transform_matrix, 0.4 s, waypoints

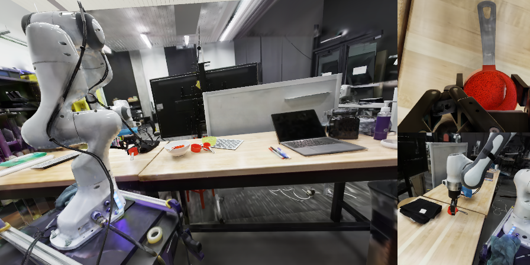R 357 209 55, 0 -2 -100, -56 83 -1, 62. Camera -278 -554 342, 90 38 -23, 36 -93 -13
matrix: -0.829 -0.559 -0.004 0.357 -0.559 0.829 -0.016 0.209 0.012 -0.011 -1.000 0.055; gripper: 0.062

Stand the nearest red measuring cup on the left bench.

matrix: -0.827 -0.563 0.000 0.365 -0.563 0.827 -0.005 0.216 0.003 -0.004 -1.000 0.028; gripper: 0.021
